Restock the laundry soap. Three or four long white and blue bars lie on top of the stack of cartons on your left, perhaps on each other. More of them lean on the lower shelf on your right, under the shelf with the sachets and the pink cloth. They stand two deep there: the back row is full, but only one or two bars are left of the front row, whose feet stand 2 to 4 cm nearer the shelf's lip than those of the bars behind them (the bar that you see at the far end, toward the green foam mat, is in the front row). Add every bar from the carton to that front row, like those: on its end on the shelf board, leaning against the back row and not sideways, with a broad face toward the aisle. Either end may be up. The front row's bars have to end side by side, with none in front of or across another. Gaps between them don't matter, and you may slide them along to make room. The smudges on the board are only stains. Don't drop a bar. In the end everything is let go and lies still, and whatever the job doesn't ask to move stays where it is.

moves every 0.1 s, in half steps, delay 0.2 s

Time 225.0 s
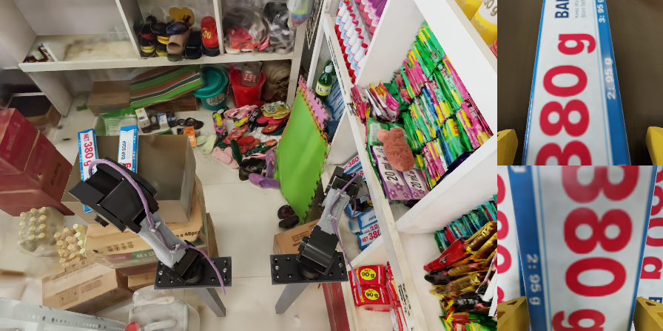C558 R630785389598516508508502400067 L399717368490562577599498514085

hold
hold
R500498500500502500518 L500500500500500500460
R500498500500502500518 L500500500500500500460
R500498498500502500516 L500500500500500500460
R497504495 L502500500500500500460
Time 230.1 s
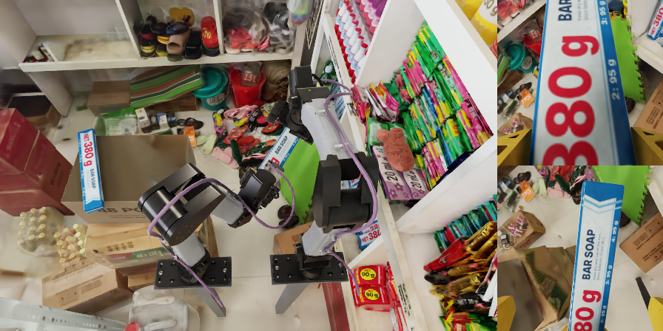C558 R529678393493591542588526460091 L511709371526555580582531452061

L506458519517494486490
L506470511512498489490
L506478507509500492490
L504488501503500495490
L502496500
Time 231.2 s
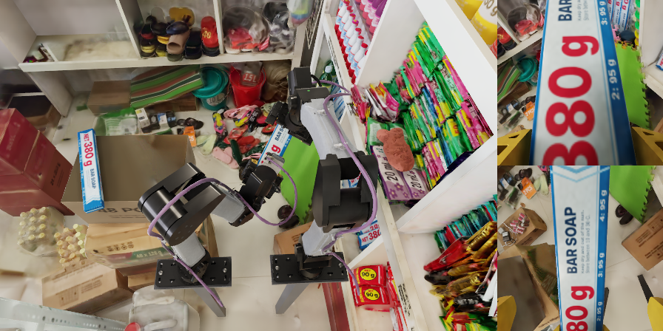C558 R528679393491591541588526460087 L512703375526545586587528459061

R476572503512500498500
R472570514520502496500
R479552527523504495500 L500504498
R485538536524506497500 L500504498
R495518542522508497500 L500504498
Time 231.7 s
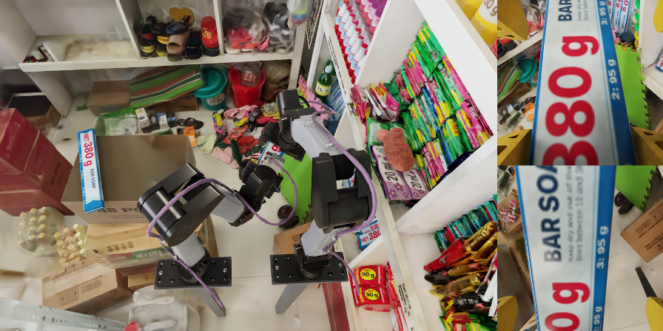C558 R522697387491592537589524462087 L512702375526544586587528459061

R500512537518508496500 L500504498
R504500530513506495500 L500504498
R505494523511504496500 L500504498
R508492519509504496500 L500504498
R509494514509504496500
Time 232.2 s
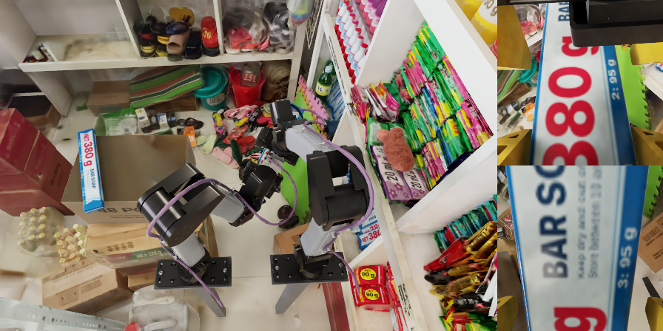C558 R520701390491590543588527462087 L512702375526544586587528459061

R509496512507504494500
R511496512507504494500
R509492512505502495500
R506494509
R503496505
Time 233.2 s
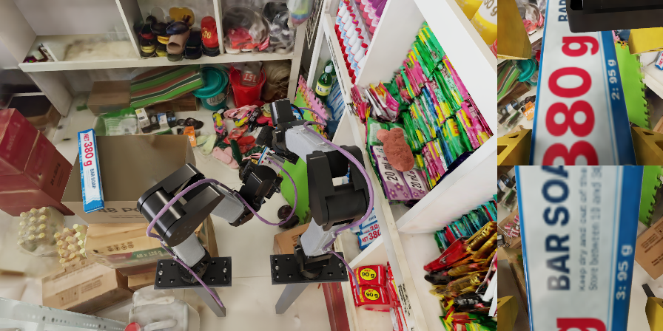C558 R521701392494589545588526461087 L512703375526545585587528459061

R499494504
R499494504
R499494504
R498494502
R498496502
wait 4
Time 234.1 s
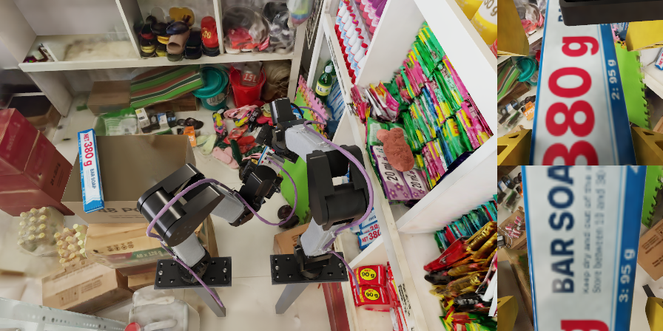C558 R521700392494588546588527461087 L512703375526545585587528459061

R500502498500500500460
R500500498500500500460
R500500498500500500460
R500500498500500502460
R500500498500500502460
R500502498500500502460
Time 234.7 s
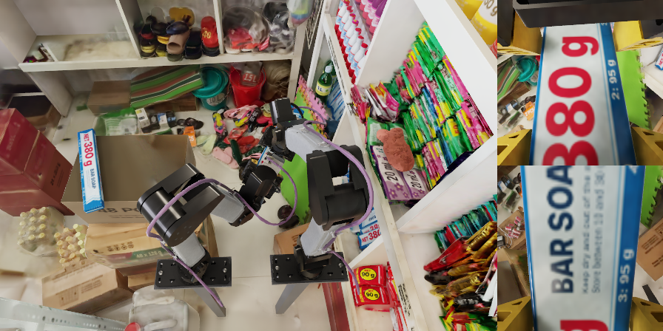C558 R521700392494588546588526461061 L512703375526545585587528459061

L500500500500500500533
L500500500500500500533
L500502500500500502528
L494524493493500508500
L487540488488500513500
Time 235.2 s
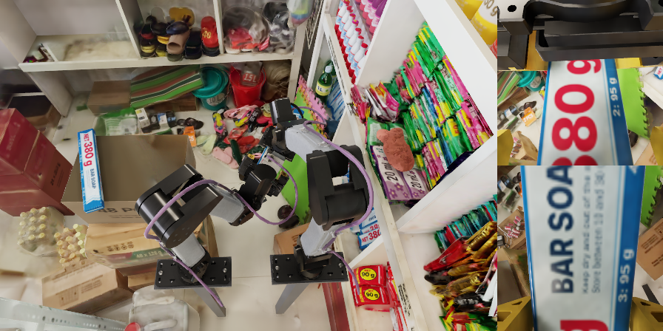C558 R521700392494589546588526461061 L514697376529539588588525460092

L487540488488500513500
L489540488488500513500
L488536484490500512500
R498500502 L488530482490500512500
R499512516 L484506463492500510500
R503524532 L482482444493500508500
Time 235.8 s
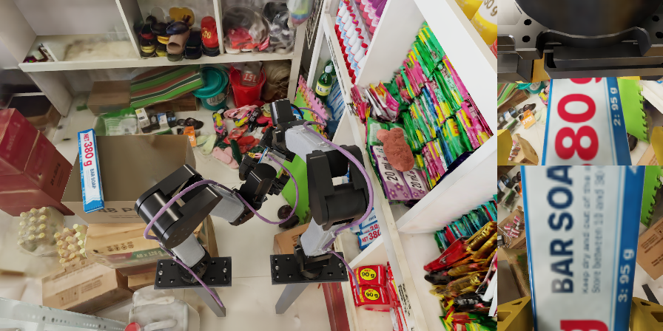C558 R521701392494589545588526461061 L514699376528541587588526459092

R511552551503502497490 L465454430497498505500
R520570567507506494490 L446444428497494503500
R544586554514518487490 L399468450491486506500
R563594538522528479490 L363496470484480510500
R588602512526540468490 L334522490480478512500
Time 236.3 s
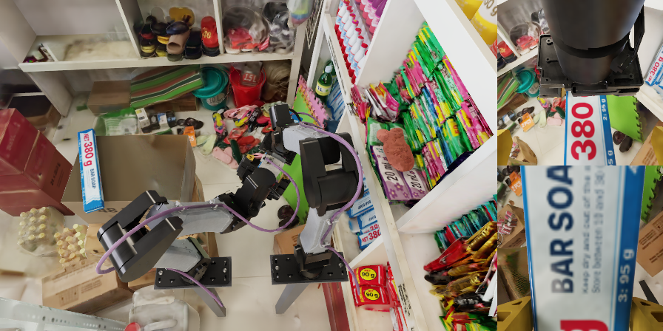C558 R523714396495591541588523459061 L510684366531536588588523459092

R604608500529550461490 L328532500476480511500
R615608500532556457490 L340534499475490507500
R618602506538560455490 L356532496475498505500
R621594509541562454490 L370526495476504501500
R624588508545562452490 L385512498481510496500
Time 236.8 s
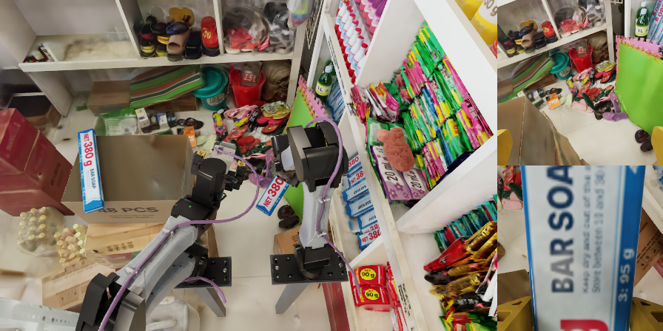C558 R537742387522588542581507442061 L471681370505541591597521485092

R629568501545564450490 L393490504488512492500
R635550492544564448490 L395472514494514491500
R641520491544566446490 L393474508496510491500
R645502492545566441490 L388478501498504490500
R648490483542566440490 L384484492498500490500
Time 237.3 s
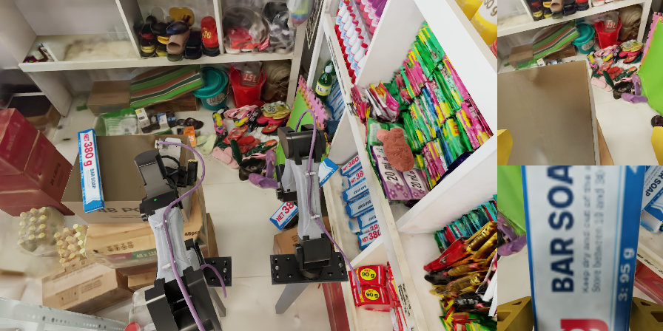C558 R557765380555574539561497421061 L437683370494552585599514499092

R646490467538568439490 L379484491498494490500
R645492453532568438490 L373486490498492488500
R643494443528568437490 L369488489498488488500
R642492445522562438490 L365490488498486488500
R638490448516558441490 L364492486496482489500
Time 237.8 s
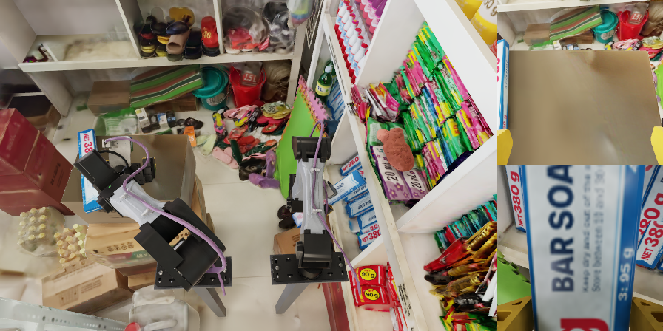C558 R581771376582550526530501404061 L406682368484558580599507515092

R635486461505550446490 L366498487495482487500
R631484472498546451490 L366502487495480487500
R610482479493538458490 L394526492495484487500
R588482479491532465490 L420550497495488487500
R550484475490524473490 L458574503496494489500
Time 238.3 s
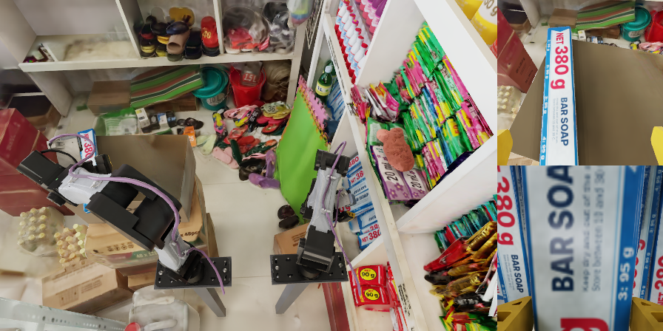C558 R606775373596528506505503400061 L376682366474561574595503531092

R525486472492520481490 L473580510499496494500
R510486471495518487490 L482556510
R507486474498516488490 L490540510
R507486474500516490490 L497528505
R507486476502516489490 L498520502
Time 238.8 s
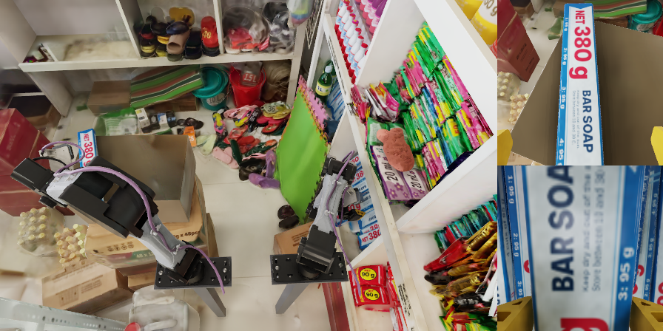C558 R612775373598521502502498400061 L370694366474565571594499535092

R507488474502516489490 L502518502
R505490476502516491490 L506520501
R504494479501512494490 L508522500
R503496485501508496490 L508522500
R501498494 L508520500
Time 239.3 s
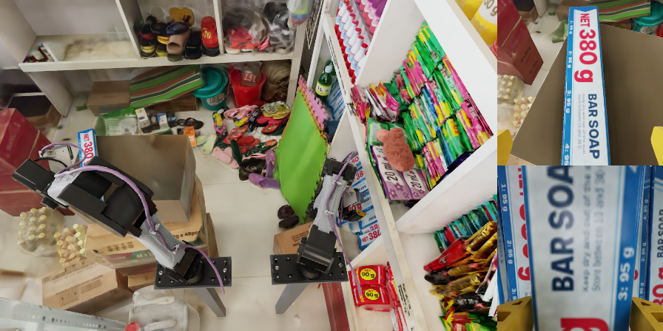C558 R613774371598517497497498400061 L369694367472564572594501535092

L506510501
L504502501
L502498502
L502498502
L504498501
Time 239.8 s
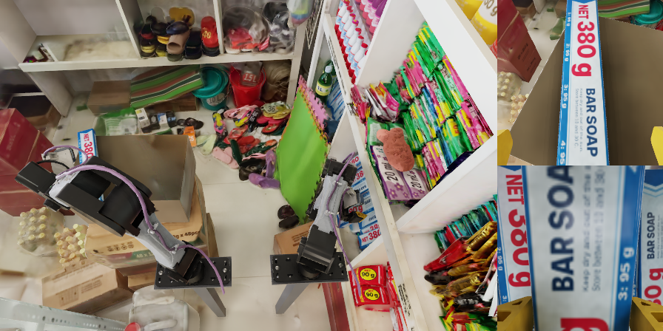C558 R613773370599516494494499400061 L370697366473565572593499536092

L502498502
L502498502
L502498502
hold
hold
hold
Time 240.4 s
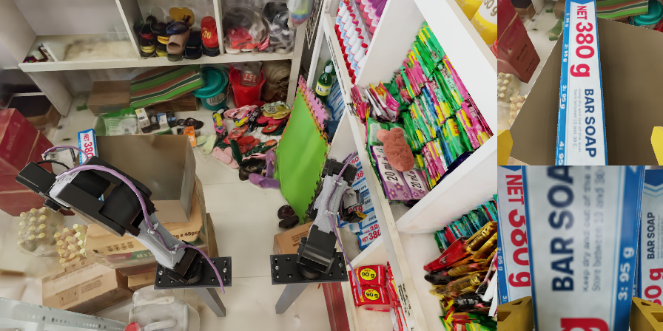C558 R613773370599516494494499400061 L370697367474564572594499535092

R500502502 L500502500500500500487
R503504503 L498506502500500500487
R515514503498502498490 L496530509500502500493
R527524500 L492554518
R542538495495506495490 L491582524
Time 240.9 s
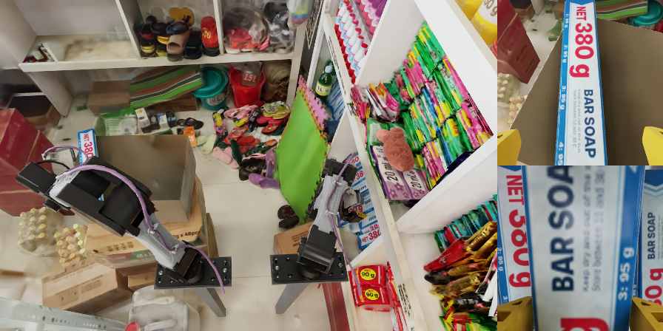C558 R613773371599515494494500400061 L370697367474564573594499535080

R550546487493508495490 L492594530502502502500
R553548491492508493490 L490576529
R552542495492506493490 L485556526504500507500
R547534502495502495490 L482526520504500509500
R542526503 L483512516504500509500
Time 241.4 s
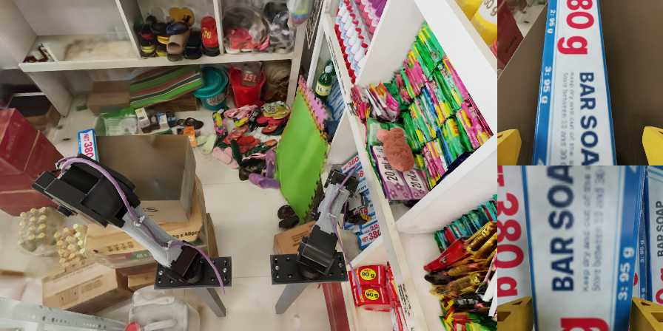C558 R623783370599511487487499401061 L370716370478565572594495533080

R534522505 L488502511502500508500
R530520508496496501490 L492500510
R524520509497494503490 L495500507
R520520508495494505490 L497502507
R514518507495494505490 L497504505
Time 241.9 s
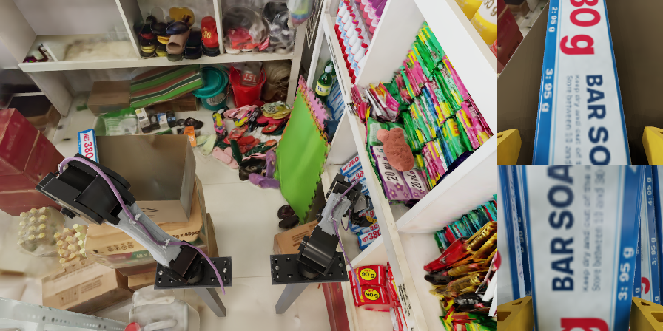C558 R629786369598508485485499401061 L368717372476563574594498533080

R511514506495494505490 L497504505
R508510507497494503490 L497504503
R505508505497494503490 L497502503
R505508505498494502490 L494500501
R505506505498494502490 L494498499
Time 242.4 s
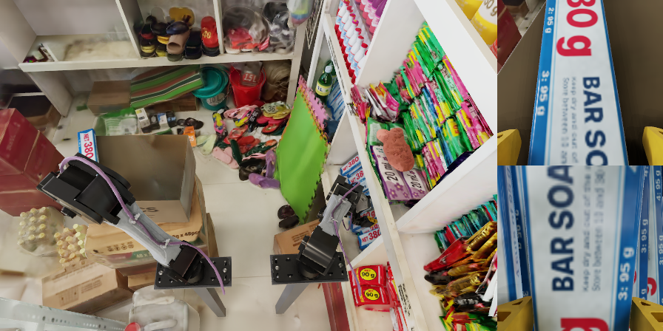C558 R630788369598509485485498401061 L369717372476563574595498532080

R505504505 L494498499
R503504505 L494498499
R501504504 L494498499
R500504502 L496496501
R498504500 L496496501
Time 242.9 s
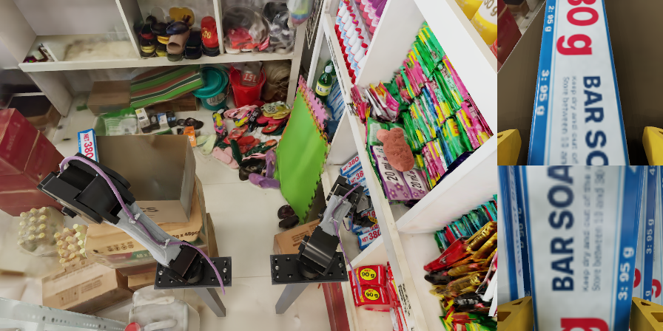C558 R631788370599510487487497401061 L368718372476564573594498533080

R498504498 L496496501
R498504498 L496496501
R498504498 L496496501
R498504498 L496496501
L496496501
R498504498
R498504498
R498504498
hold
